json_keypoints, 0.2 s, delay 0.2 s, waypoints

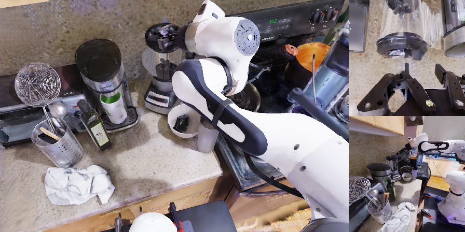R 600 -242 400, 84 22 -49, -26 97 0, 53. Camera -12 -60 832, 57 -18 -80, -31 -95 0
{"arm": {"points": [498.8, -269.3, 459.0, 609.1, -277.9, 399.6, 590.4, -207.0, 399.9]}}

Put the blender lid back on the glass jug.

{"arm": {"points": [496.7, -267.2, 459.0, 607.2, -275.2, 400.3, 588.3, -204.9, 400.3]}}
